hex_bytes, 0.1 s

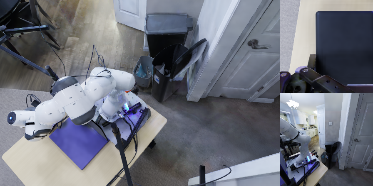R -603 1321 447, 20 94 28, 86 -3 -52, 88. Camera 1360, 0 90 45, 100 0 0

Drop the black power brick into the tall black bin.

7F980580E8087FC80300C
